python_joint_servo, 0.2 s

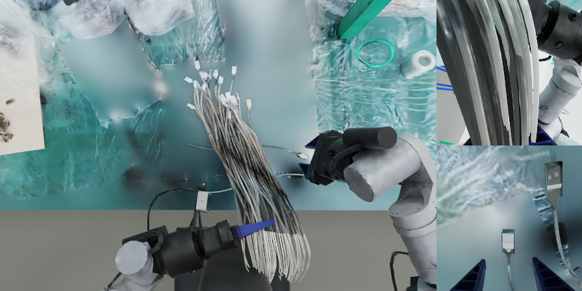R joints -15 -36 18 -108 -45 88 50, 308 -197 33, 6 17 -98, -94 34 0, 44. L joints 16 26 -39 -106 120 36 106, 167 -89 153, 36 -93 -4, 28 7 96, 27. Camera 299 2 851, 4 2 -100, -1 -100 -2
right.servo_j([-0.270, -0.635, 0.313, -1.887, -0.785, 1.531, 0.868])
right.gripper.move(0.044)
left.servo_j([0.286, 0.449, -0.683, -1.856, 2.090, 0.629, 1.856])
left.gripper.move(0.027)

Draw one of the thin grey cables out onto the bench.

left.servo_j([0.288, 0.450, -0.684, -1.859, 2.091, 0.632, 1.858])
left.gripper.move(0.000)
